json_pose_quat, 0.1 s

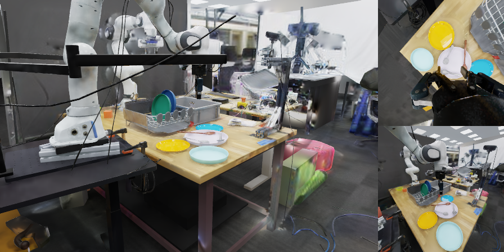R 542 -64 250, -9 -6 -99, 49 86 -10, 66. Camera -220 -1120 476, 53 80 -28, 83 -56 0
{"arm": {"position": [0.542, -0.064, 0.250], "rotation": [0.033, -0.257, -0.965, 0.041], "gripper": 0.066}}

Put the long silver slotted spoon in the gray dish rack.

{"arm": {"position": [0.575, -0.061, 0.208], "rotation": [0.018, -0.329, -0.944, 0.022], "gripper": 0.067}}
